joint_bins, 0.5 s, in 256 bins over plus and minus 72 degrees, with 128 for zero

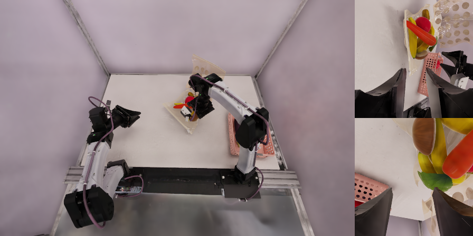R joints 34 111 106 -80 -1 -93, 337 -116 149, 6 6 -100, 79 60 8, 55. L joints 13 48 31 -10 38 -59, 277 245 182, 82 -41 -39, 23 -39 89, 27. Camera -122 16 838, 50 2 -87, 2 -100 -1

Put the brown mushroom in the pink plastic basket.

133 136 137 128 128 132 160 128 128 128 128 128 128 77
